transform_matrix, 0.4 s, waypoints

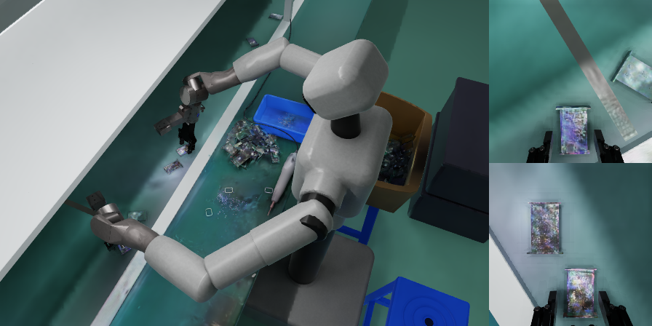R 565 -97 25, 13 23 -96, 87 -50 -1, 50. L 568 346 27, 24 -14 -96, -50 -87 0, 50. Camera -24 676 1236, 23 -53 -81, -92 -40 0
right matrix: 0.479 0.869 0.126 0.565 0.837 -0.495 0.232 -0.097 0.264 -0.006 -0.965 0.025; gripper: 0.050
left matrix: 0.833 -0.501 0.236 0.568 -0.481 -0.866 -0.140 0.346 0.275 0.003 -0.962 0.027; gripper: 0.050

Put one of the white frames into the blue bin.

right matrix: 0.206 0.977 0.060 0.514 0.944 -0.215 0.252 -0.042 0.259 0.004 -0.966 0.057
left matrix: 0.831 -0.507 0.230 0.568 -0.487 -0.862 -0.141 0.345 0.269 0.005 -0.963 0.081
